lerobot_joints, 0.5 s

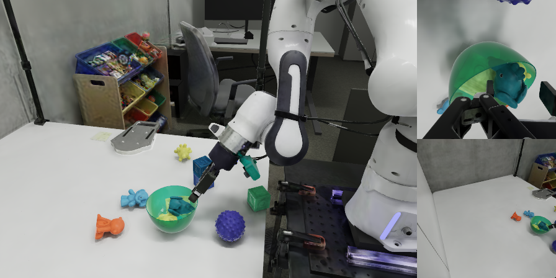R joints -57 47 22 -150 -46 212 3, 456 -40 122, 52 36 -77, -8 92 38, 58. Camera 300 554 657, 17 -85 -50, -98 -19 0
{"j1.pos": -56.8, "j2.pos": 46.5, "j3.pos": 22.2, "j4.pos": -149.8, "j5.pos": -45.6, "j6.pos": 212.0, "j7.pos": 3.0, "grip.pos": 66}

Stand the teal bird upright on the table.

{"j1.pos": -64.7, "j2.pos": 60.5, "j3.pos": 27.3, "j4.pos": -144.2, "j5.pos": -45.2, "j6.pos": 213.7, "j7.pos": -6.6, "grip.pos": 66}
